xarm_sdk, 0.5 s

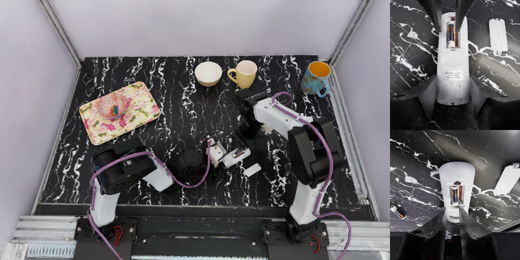R 284 -139 53, 1 -1 -100, -85 -52 0, 18. L 240 -80 19, 49 -80 -35, -85 -53 1, 46. Camera -160 -26 952, 50 5 -87, 3 -100 -4
right.set_servo_cartesian([283.7, -139.1, 53.0, -179.9, -0.4, -58.4])
right.set_gripper_position(182)
left.set_servo_cartesian([239.8, -80.3, 18.9, 178.6, -69.7, -56.7])
left.set_gripper_position(458)

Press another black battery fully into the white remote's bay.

right.set_servo_cartesian([279.7, -144.9, 44.8, -178.5, -1.2, -58.0])
right.set_gripper_position(13)
left.set_servo_cartesian([237.9, -79.1, 17.1, 179.8, -68.4, -58.2])
left.set_gripper_position(292)
